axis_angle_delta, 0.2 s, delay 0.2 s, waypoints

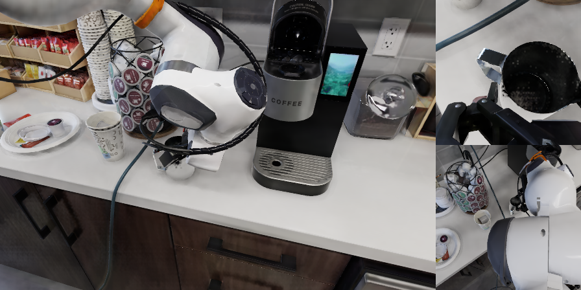R 550 -330 57, 32 55 -77, 86 -51 0, 86. Camera 68 -577 490, 77 23 -60, 30 -96 0

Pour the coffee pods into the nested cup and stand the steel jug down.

position: -2.6 -3.9 6.2; rotation: 0.63 0.22 0.75 0.8; gripper: 8.6
